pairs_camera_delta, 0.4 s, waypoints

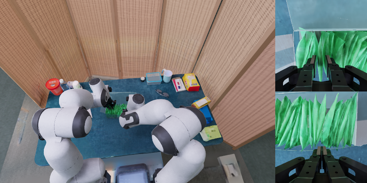R -61 169 1234, -20 39 90, 98 6 19, 1. L -210 125 1264, 17 57 80, 99 -11 -12, 16. Camera 1228, 2 -57 -82

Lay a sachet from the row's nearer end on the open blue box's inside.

R: position x=+2 y=+6 z=+3 rotation rx=-0.7 ry=+0.2 rz=-0.3 grip=-1 | L: position x=-1 y=-1 z=+4 rotation rx=+1.1 ry=-0.3 rz=+0.6 grip=-1
